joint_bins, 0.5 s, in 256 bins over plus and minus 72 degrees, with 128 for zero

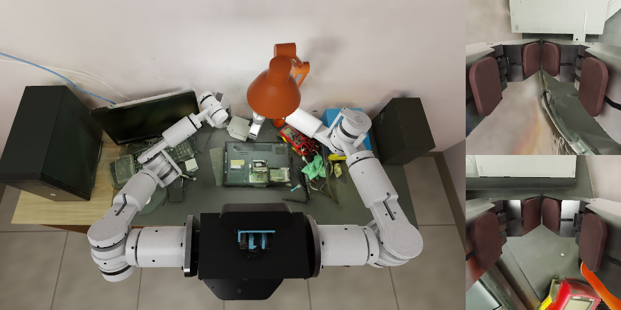R joints -9 100 6 -41 62 80 -14, 645 -82 14, 31 -6 -95, 85 -42 30, 15. L joints -141 -98 148 -63 -29 80 57, 716 86 17, 32 -18 -93, -85 38 -36, 16. Camera -47 45 1338, 38 1 -93, -1 -100 -1

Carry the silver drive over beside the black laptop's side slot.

128 130 128 131 128 128 127 37 129 126 126 129 131 129 129 39
